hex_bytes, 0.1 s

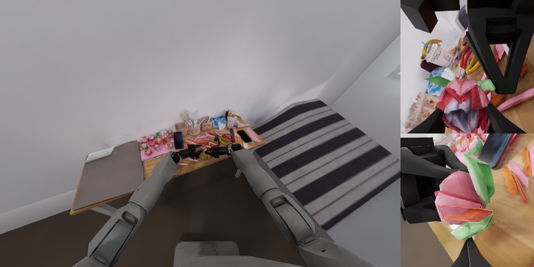R 50 716 493, -94 32 11, 27 54 80, 0. L 12 692 513, 85 18 50, 17 80 -57, 36. Base. Camera 797, 0 73 69, 100 -1 0

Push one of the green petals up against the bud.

82F7F180C8088037FAFFF8008008008008008009C0800800800
